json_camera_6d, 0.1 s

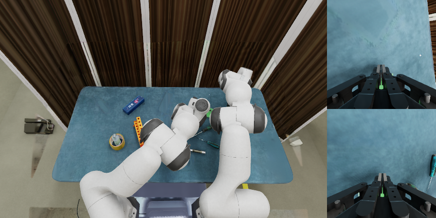R 423 41 1284, -24 86 45, -37 35 -86, 1. L 276 0 1315, 23 6 97, 37 -93 -3, 2. Camera 1133, 1 -55 -84
{"right": {"position": [0.423, 0.041, 1.284], "rotation": [0.899, 0.372, -0.230, -0.366, 0.352, -0.861], "gripper": 0.001}, "left": {"position": [0.276, 0.000, 1.315], "rotation": [-0.902, -0.364, 0.233, 0.368, -0.929, -0.027], "gripper": 0.002}}

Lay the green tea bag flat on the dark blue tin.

{"right": {"position": [0.423, 0.041, 1.284], "rotation": [0.899, 0.372, -0.230, -0.367, 0.353, -0.861], "gripper": 0.000}, "left": {"position": [0.274, 0.002, 1.314], "rotation": [-0.902, -0.364, 0.233, 0.370, -0.929, -0.021], "gripper": 0.000}}
